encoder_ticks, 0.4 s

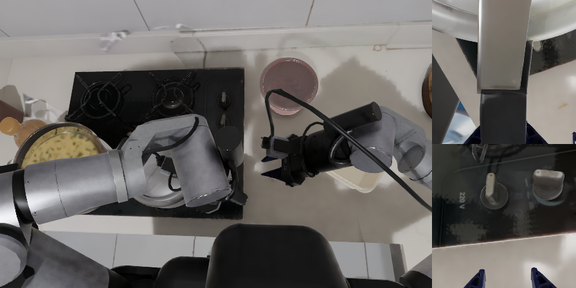R joints -57 -68 36 -121 -109 66 -115, 297 -38 101, -7 72 -69, 99 -4 -15, 35. L joints 22 158 66 -121 144 67 -48, 227 68 175, -3 1 -100, 94 -35 -3, 27. Camera 149 3 863, 26 11 -96, 3 -99 -10
1404,1273,2454,670,803,2802,742,35,2303,3845,2797,672,3691,2811,1499,27

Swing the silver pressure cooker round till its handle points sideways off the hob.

1404,1273,2454,670,803,2802,742,36,2332,3916,2748,803,3705,2816,1427,21
